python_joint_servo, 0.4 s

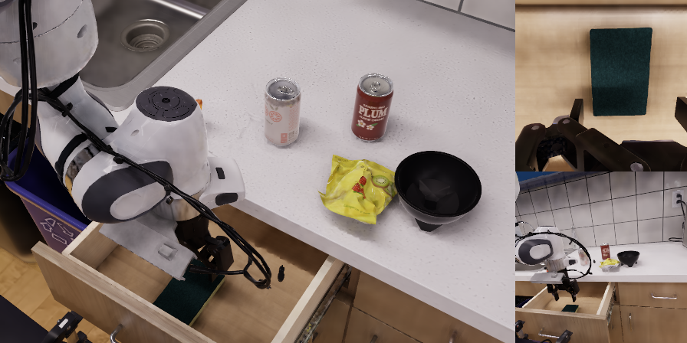R joints 18 24 -9 -150 30 173 -26, 404 18 105, 0 0 -100, -6 100 0, 87. Camera 17 -383 953, 54 38 -75, 57 -82 0
arm.servo_j([0.320, 0.423, -0.160, -2.621, 0.528, 3.021, -0.446])
arm.gripper.move(0.087)

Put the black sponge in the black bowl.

arm.servo_j([0.180, 0.572, -0.022, -2.559, 0.561, 3.126, -0.496])
